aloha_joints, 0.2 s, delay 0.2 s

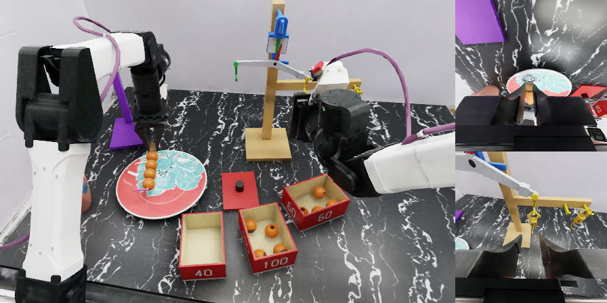R joints 36 100 51 42 24 2, 443 -65 165, 97 20 -11, 21 -98 2, 42. L joints -2 129 115 -74 -5 -15, 410 298 67, 2 7 -100, 24 -97 -7, 15. Camera -106 12 552, 72 13 -68, 16 -99 -2
[-0.027, 2.251, 2.005, -1.293, -0.093, -0.262, 0.17, 0.636, 1.752, 0.887, 0.741, 0.423, 0.041, 0.47]

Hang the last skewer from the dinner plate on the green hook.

[-0.180, 1.817, 1.614, -0.914, -0.130, -0.273, 0.00, 0.632, 1.733, 0.856, 0.751, 0.438, 0.047, 0.47]
